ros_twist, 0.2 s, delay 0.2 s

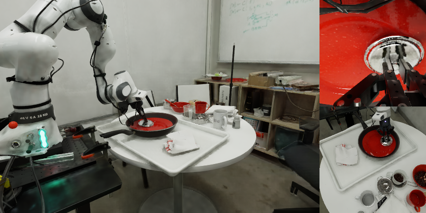R 544 194 45, 41 2 -91, 23 96 13, 16. Camera 32 -776 450, 52 81 -28, 84 -55 -3

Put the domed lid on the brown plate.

twist: {linear: {x: -0.002, y: 0.000, z: -0.002}, angular: {x: -0.02, y: 0.01, z: -0.02}}
gripper: {position: 0.032}
